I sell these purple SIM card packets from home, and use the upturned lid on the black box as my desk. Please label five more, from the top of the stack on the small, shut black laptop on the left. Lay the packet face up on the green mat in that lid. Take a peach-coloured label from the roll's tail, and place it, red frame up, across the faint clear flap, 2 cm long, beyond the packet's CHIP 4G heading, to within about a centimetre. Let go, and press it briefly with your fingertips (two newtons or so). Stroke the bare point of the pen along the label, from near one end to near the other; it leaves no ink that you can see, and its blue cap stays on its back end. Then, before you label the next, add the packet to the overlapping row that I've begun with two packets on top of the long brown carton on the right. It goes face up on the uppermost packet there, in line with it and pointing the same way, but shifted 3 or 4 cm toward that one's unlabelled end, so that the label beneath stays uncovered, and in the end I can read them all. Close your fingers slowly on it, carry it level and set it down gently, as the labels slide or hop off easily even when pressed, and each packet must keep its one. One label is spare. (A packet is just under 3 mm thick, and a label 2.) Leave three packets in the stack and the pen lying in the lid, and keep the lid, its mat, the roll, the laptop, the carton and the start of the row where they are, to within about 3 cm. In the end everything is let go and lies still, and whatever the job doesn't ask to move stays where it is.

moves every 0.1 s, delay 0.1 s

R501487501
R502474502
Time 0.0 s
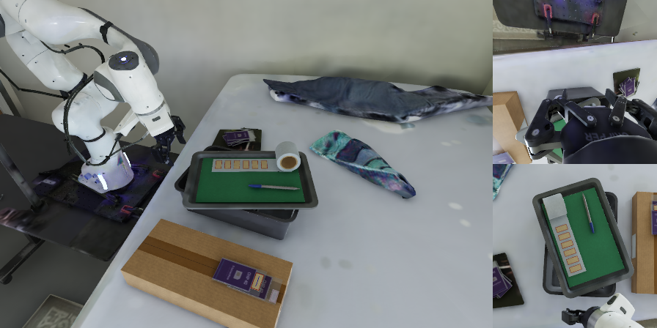C540 R445644435517596521530475592088e333545478

R512458508498497501500
R522446515496494502500
R532441523494491503460
R537442527493490505460
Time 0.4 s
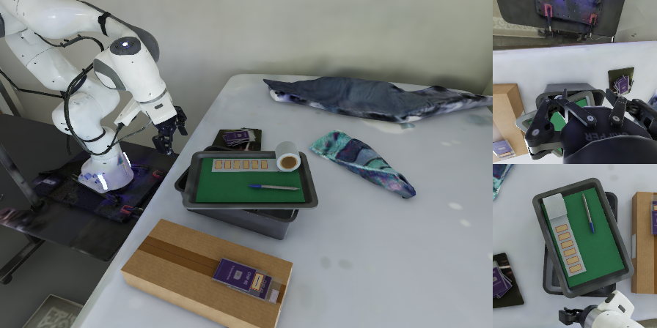C540 R449634437517597520526476594087e333545479

R539454526493489506460
R540466523492489507465
R538478518492490508475
R539488518492489508484
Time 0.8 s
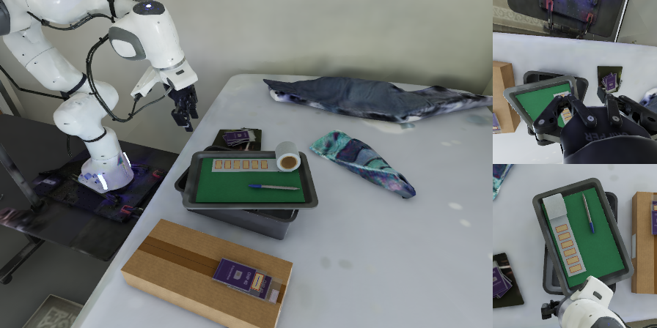C540 R459620446513598515515483597051e337544478

R541493519492489508494
R540496519492489508500
R540496519492490507500
R538496518493491506500
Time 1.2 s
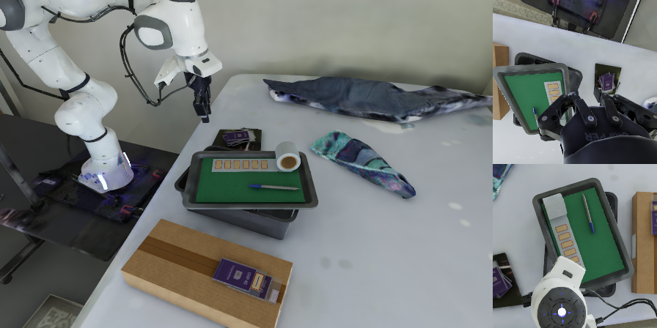C540 R470619453507599509503491600040e347541476

R535496515494493505500
R529496512494495505500
R521496507495497504500
R517495505496498504500
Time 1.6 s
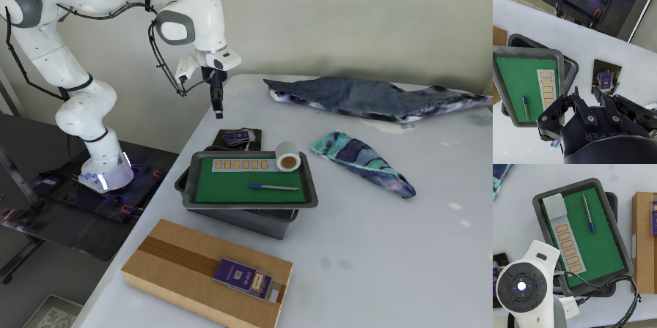C540 R479619459504600504495496600040e357539475

R515495504497498503500
R514495504497499503500
R513495504497499503500
R512495504497499503500
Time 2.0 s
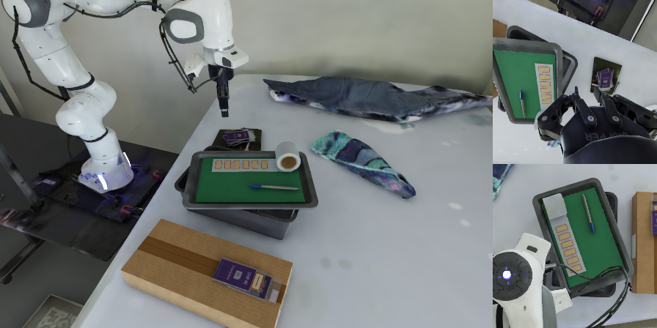C540 R483619461503600503493497600040e361539474

R511496504497499503500
R511496504497499503500
R510496503497500503500
R507496501497500502500
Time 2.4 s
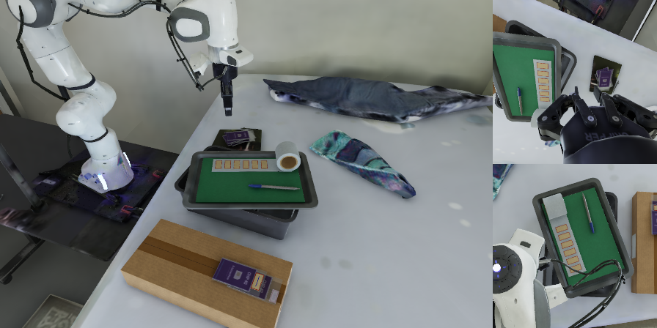C540 R485619463502600502491498600040e364539474

R505495499498501502500
R503495498
R503495498
R502496498
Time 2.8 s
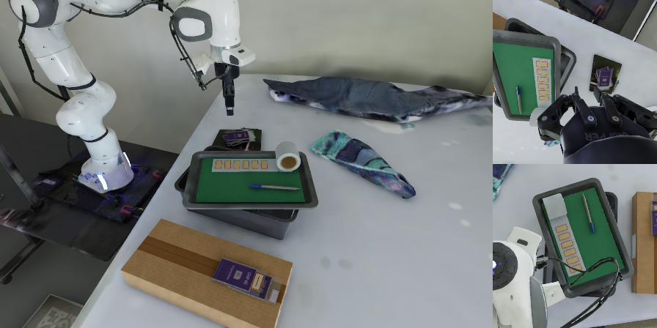C540 R486619463501600501490499600040e365539474

R503497499
R502498500
hold
hold
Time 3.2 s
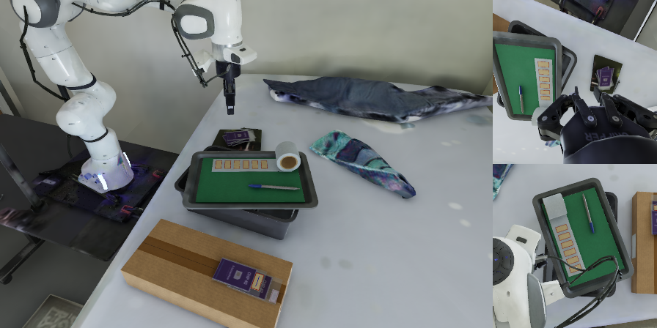C540 R487618463500600500491500600040e367539474

hold
hold
hold
R502497513
R504494525500499500500
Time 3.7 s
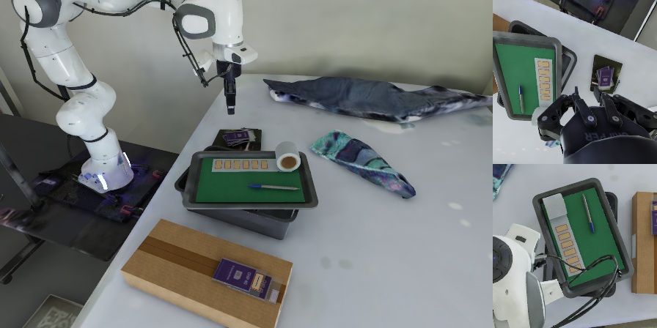C540 R487618463500600500491500600040e367539474

R507493538500498500500
R509494545
R511496546500497500500
R511505544
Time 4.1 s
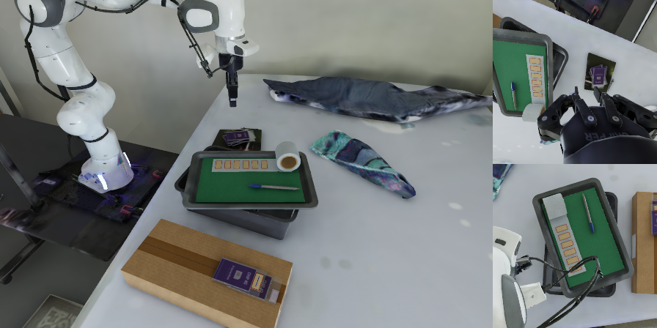C540 R489616474500600499489501599040e368539475

R511513542501498500500
R510517538
R510528529501499500500
R511537521
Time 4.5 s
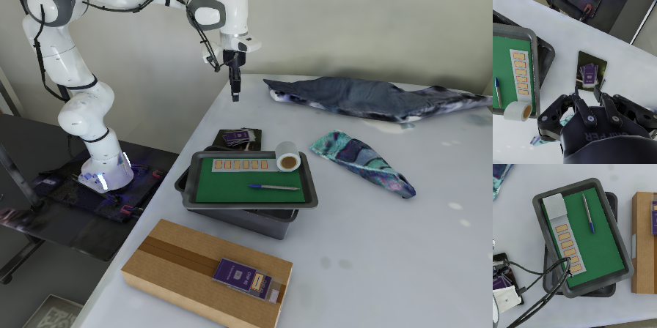C540 R490619487498600498487501599040e371540476

R511544514
R508550511
R506552511501500497500
R504551511501499497500
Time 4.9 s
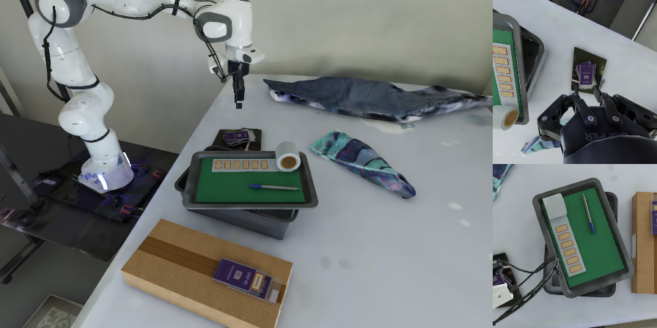C540 R493630492497600499486501599040e377540477

R503550511501499497500
R502550511501500497500
R502549510500500497500
R502547509500500497500
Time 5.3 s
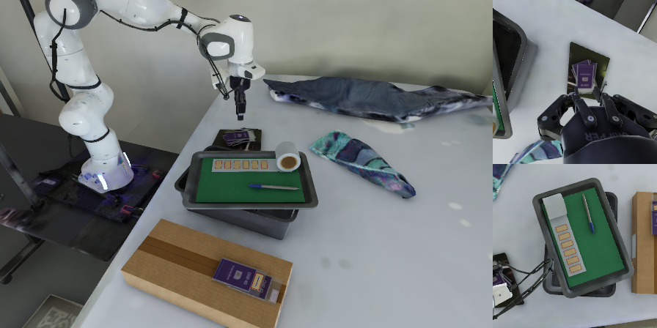C540 R494644496497600500485500599040e382541477

R502543508500500497500
R502534506500500497500
R502526503500501497500
R501521500501501497500
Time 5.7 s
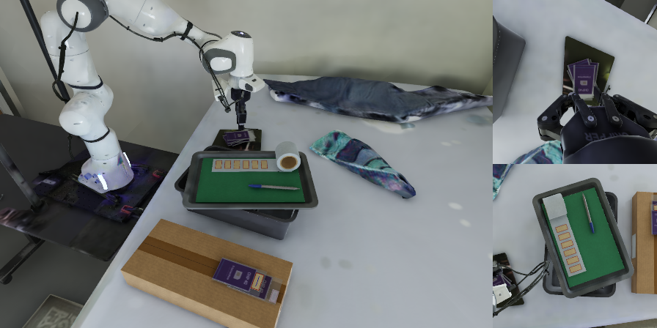C540 R494656499497600499485500599040e387543478

R501516499501501497500
R500514498501500497500
R500511498500500497500
R500510497500500497500
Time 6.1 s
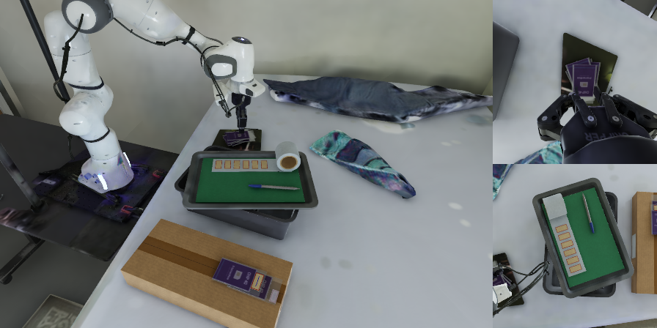C540 R495660499497600500485500599040e389543478

R500508497500500497500
R499508498500501497500
R499507498501501496500
R499506498501501496500
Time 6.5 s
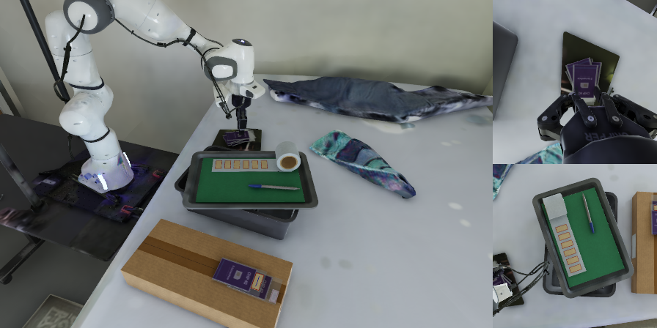C540 R495662499497600499485500599040e390544478

R499505498501501497500
R499504498
R499504498
R499504498
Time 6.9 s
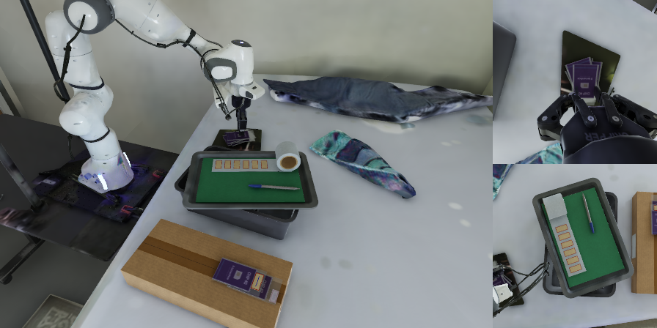C540 R495663499498600500485500599040e390544478

R498503497
R498501497
R499500497
R499501498
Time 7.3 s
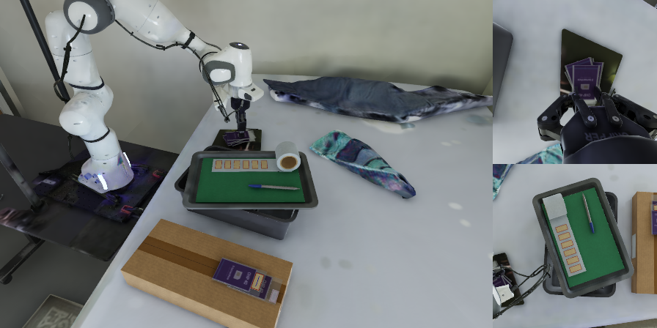C540 R495665499499600500486500599040e390544478

R499501498
R499502498
R500503498
R500504498
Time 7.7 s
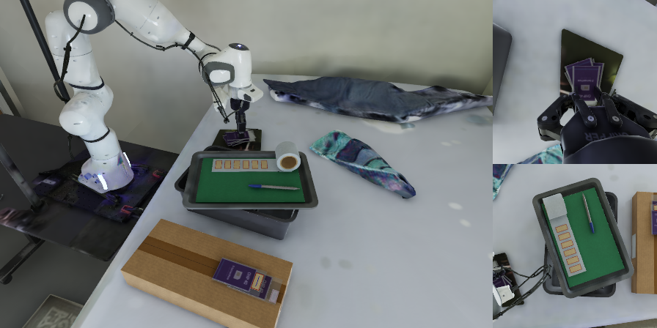C540 R494665499500600500486500599040e390544478

R501504498
R501505498
R502505498
R502506498
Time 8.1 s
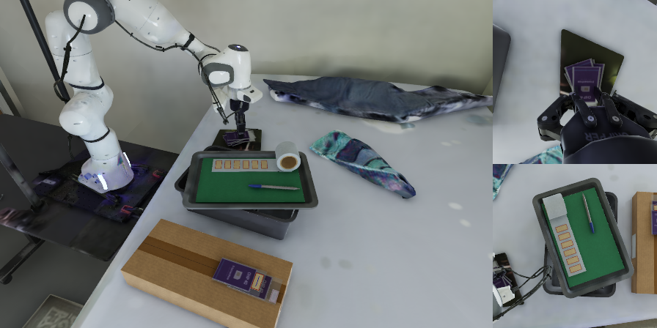C540 R494666499500600500486500599040e390544478

R502506498
R502505498
R502505498
R502505498
R502505498
R502505498
R502505498
R502505498
R501499499
R500493500
R500492500
R500491500
R500491500500500500529
R500492500500500500529
R500494499500500500527
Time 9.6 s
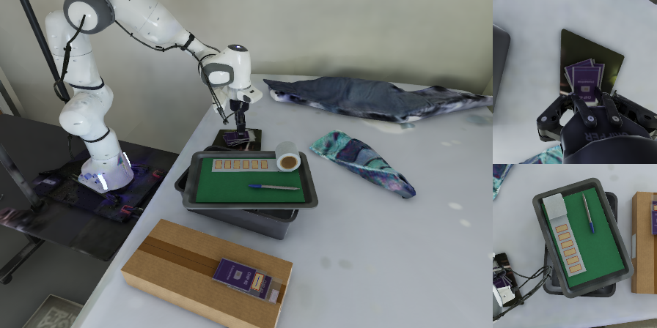C540 R494666499500600500486500599047e390544478

R501496499500500500518
R501498499500500500508
R501500499
R501501499
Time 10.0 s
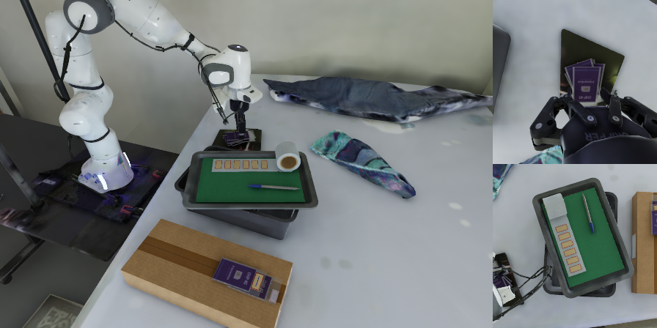C540 R494666499500600500486500599070e390544478

hold
hold
R501499499
R501499500
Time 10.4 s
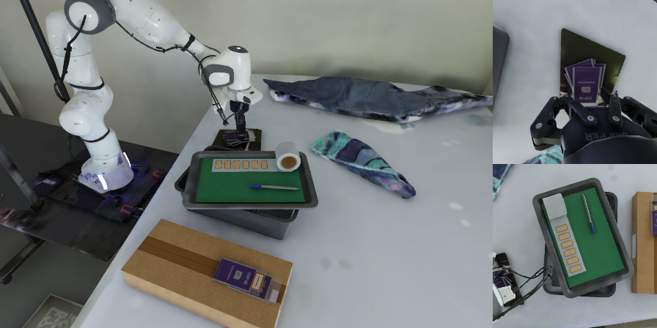C540 R494667499500600500486500599069e391544478

hold
hold
R501500500
hold
R501501500
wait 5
R500500500500500500471
R500500500500500500471
R500500500500500500474
R500500500500500500484
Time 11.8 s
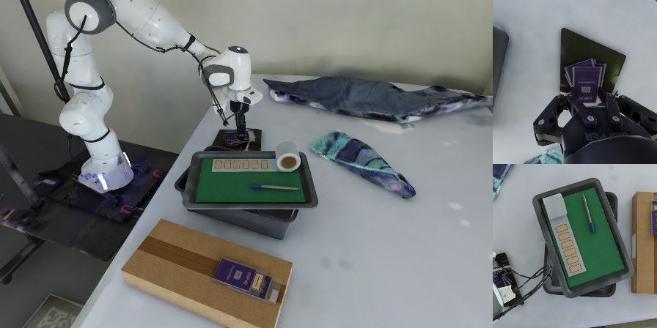C540 R494667499500600500486500599056e391544478

R500500500499500500485
R500500500499500500485
R500500500500500500485
hold
hold
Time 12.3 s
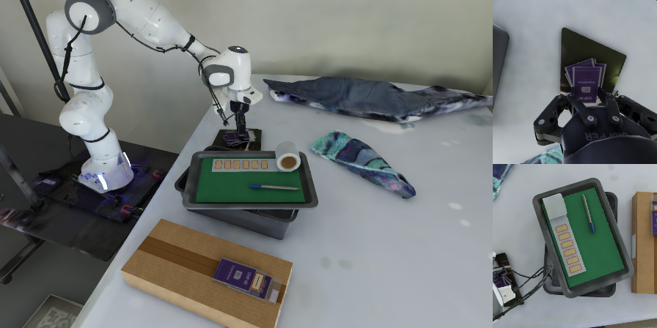C540 R494667499500600500486500599056e391544478

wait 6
R500496500
R500491500
R500483500
R500475500
R497466491
R493459482
R490450468500501502490
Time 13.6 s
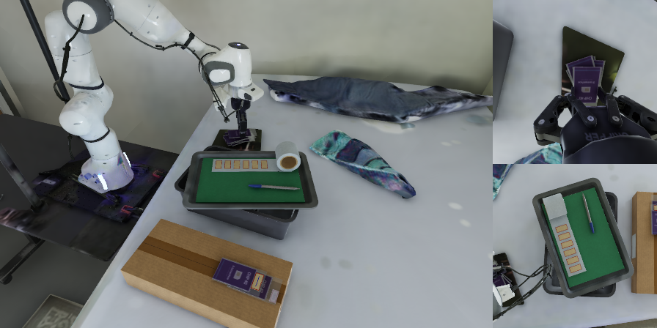C540 R496663498502600500486501599056e389543478

R488443459
R486442449501501502490
R485445445
R484459447502500502490
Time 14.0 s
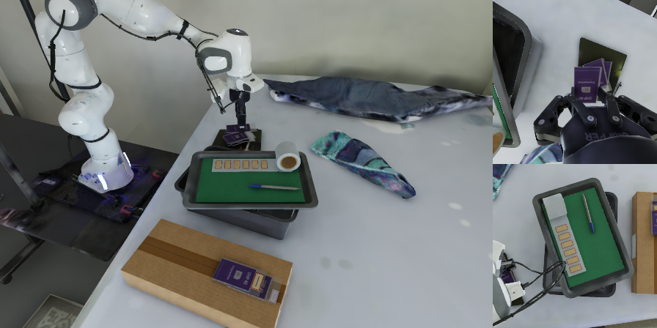C540 R495649485502600498490503599056e381541476

R484471452503500502490
R485481457503499502490
R486488459503499502490
R486492459503499502490
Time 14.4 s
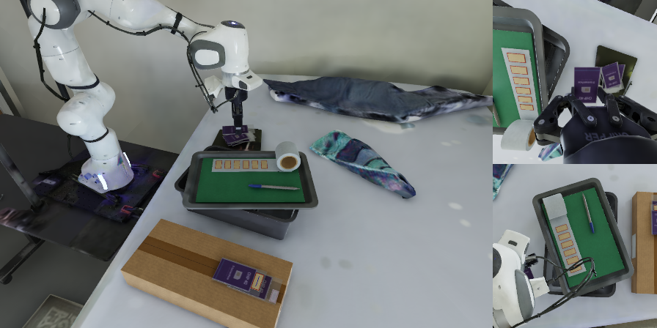C540 R493641468502600497493503600056e376540474

R486494458503499502490
R486494457503499502490
R485494457503499502490
R486494457503499502490
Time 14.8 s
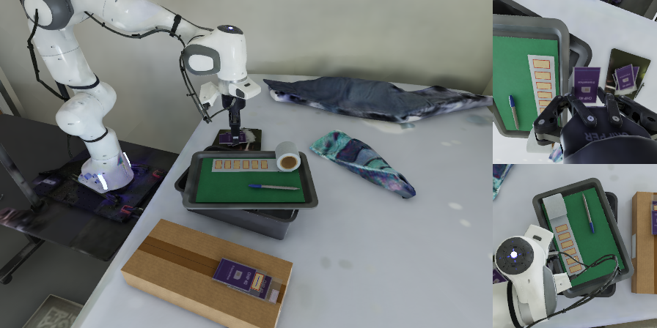C540 R491641453501600497495503600056e375540472

R489494472503498502490
R490494472503498502490
R491494470503498501490
R491494463503499501490
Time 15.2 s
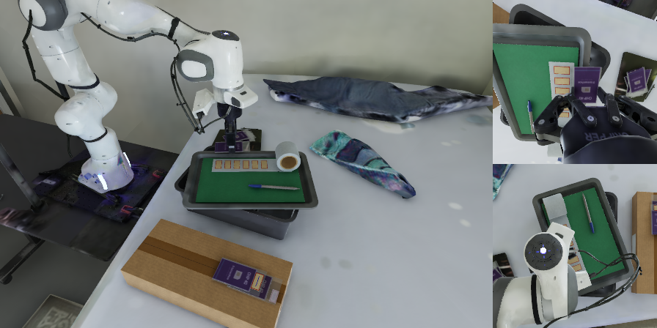C540 R488641442501600498496502600056e375540471

R491494457
R492495455502499502490
R494496455502499502490
R497496470502498502490
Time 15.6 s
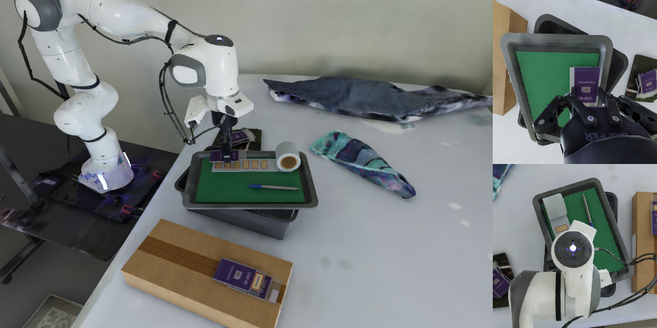C540 R486640429502600498498502600056e375540469

R497497469503498502490
R497496467503498502490
R495496460503499502490
R495496457503499502490
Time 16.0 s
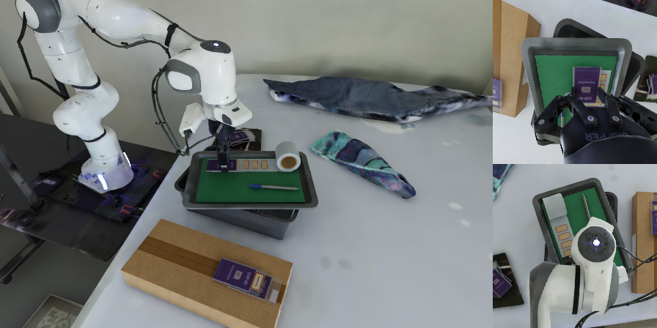C540 R484640417501600497500503600056e377541467

R496496461503499501490
R498497471503498501490
R500502485504498501490
R502506496504498501490
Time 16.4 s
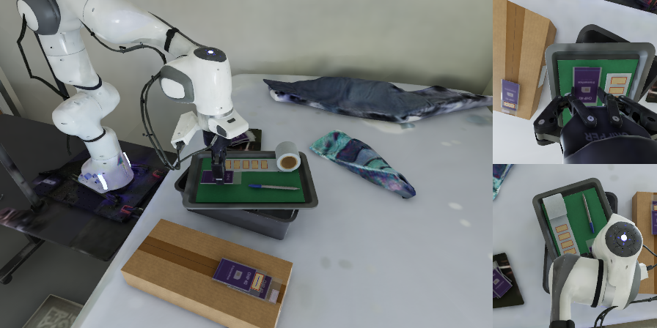C540 R482640404501600496502504600056e380542464

R503508502504497501490
R504508504504497500490
R504505504504497500490
R505504503503498499490
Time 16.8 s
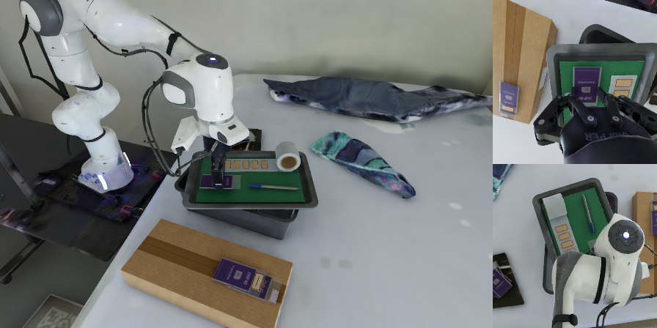C540 R481643403499600497502503600056e382542463

R505502503503498498490
R505501503503498498490
R505500503503498498490
R505500503503498498490
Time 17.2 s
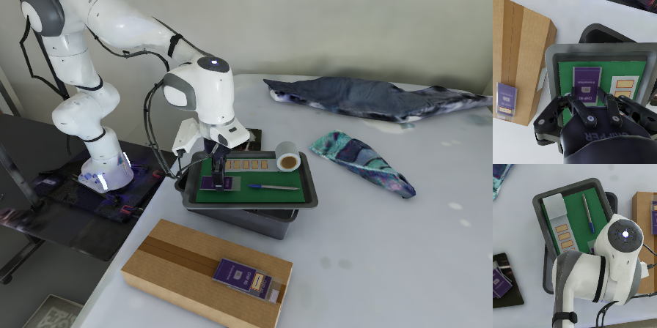C540 R481644403498600498502502600056e383542463

R505500503503498498490
R505500503503497498490
R505500503502497498490
R505499502502498498490
R505499503502498498490
R505500503503498498490
R504501502502498498490
R503502501
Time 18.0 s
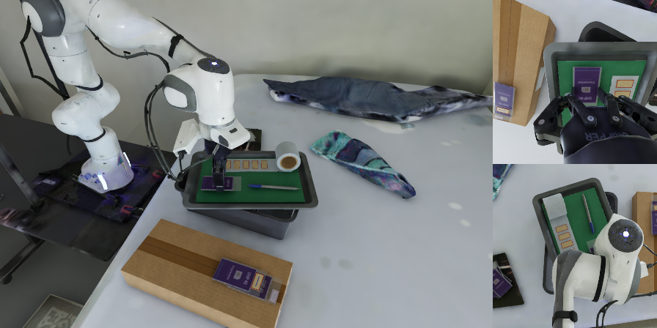C540 R482645404499600499501501600056e383542463

R502503500
R501504500
R501505501
R501505501
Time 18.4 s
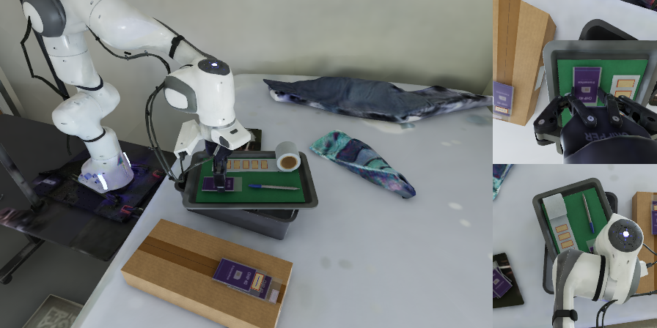C540 R482646403499600499500501600056e384543463

R500505501
R500505501
R499505502
R499505502
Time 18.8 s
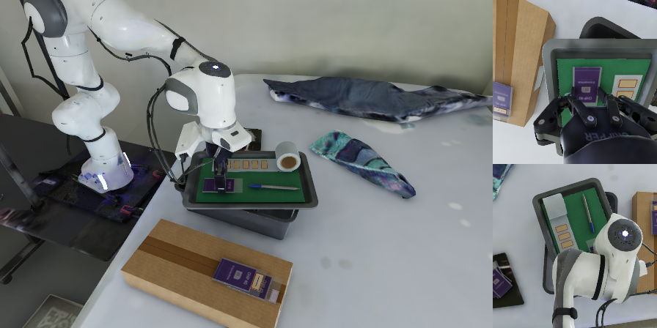C540 R483647403499600499500501600056e385543463

R499504502
R499504502
R499504502
R499504502
R499504502
R498504502
R498504502
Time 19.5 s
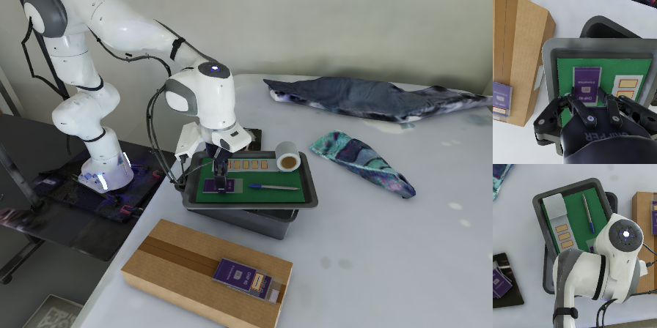C540 R483647403500600499500501600056e385543462

R498503502
R498503502
R499501501501500500515
R500499500501500500515
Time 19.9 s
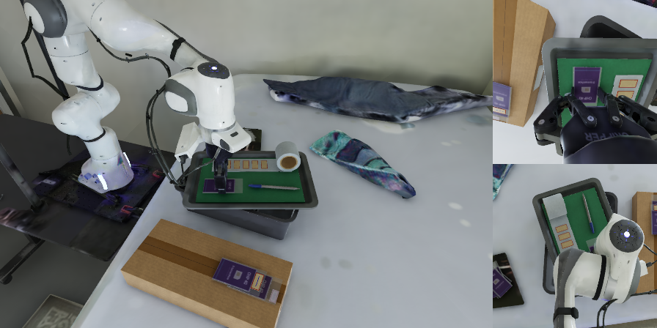C540 R483647403500600499500501600056e385543462

R500495500500500500515
R500490500500499500507
R500481501
R500473501
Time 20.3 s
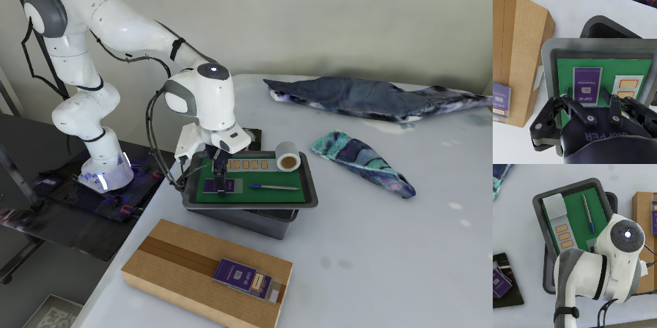C540 R483648403500600500500500600071e385543462

R497470513
R492470527
R488475541
R484481550
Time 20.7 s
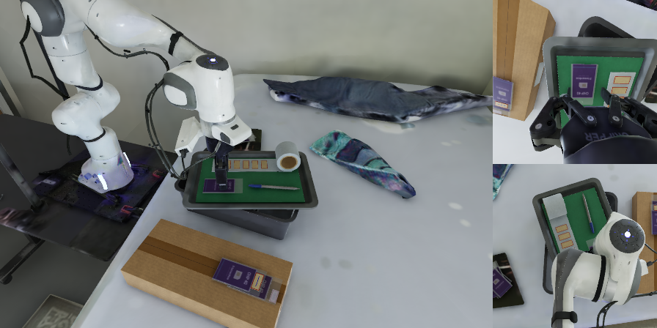C540 R484642406502600500498500600071e382542464

R481486553500502502500
R478489550499502503482
R478491544499502503482
R479491534498502503485
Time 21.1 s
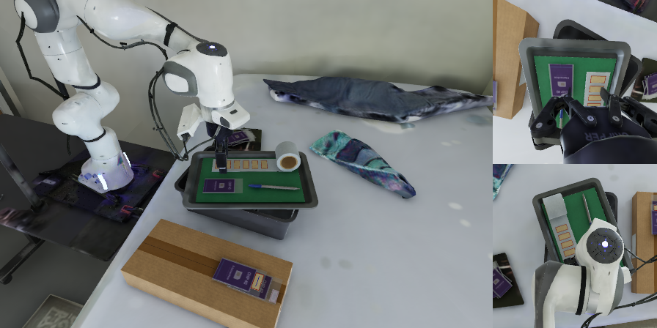C540 R483640420502600502498498600063e376540467

R482497521498502503495
R484502510498502502500
R487505503497502502500
R490505500497502502500
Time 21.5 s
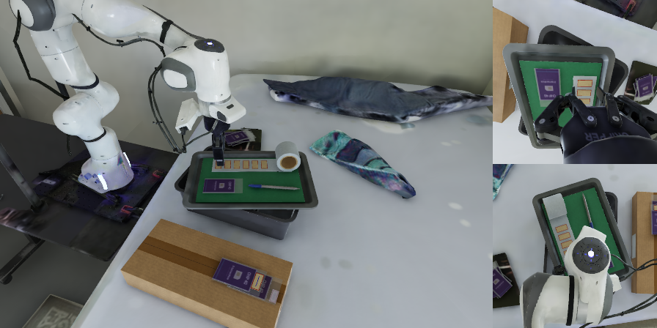C540 R480641427501600503498497600052e372540469

R493503499497502501500
R495501498497502501500
R496500498497502501500
R496499498497502501500
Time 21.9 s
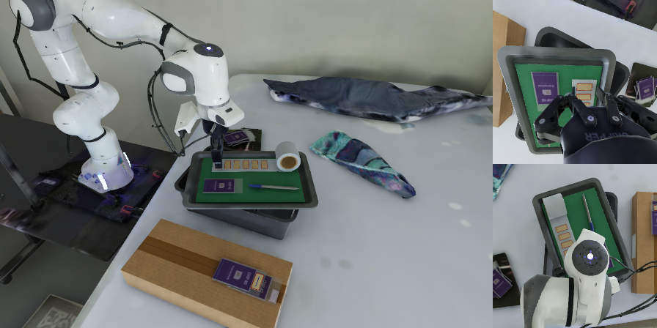C540 R479644427501600503498497600052e372540469

R497498497497502501500
R497498497497502501500
R497498497497502501500
R498498497497502501500
R498498497497502501500
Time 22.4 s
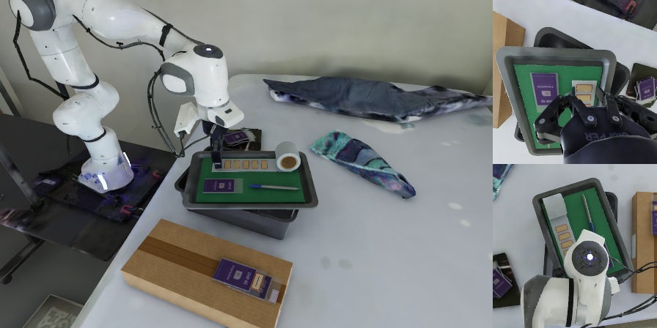C540 R478644428500600503498497600052e372540469

R498498497497502500500
R498499498497501500500
R497499498497501501500
R498500499
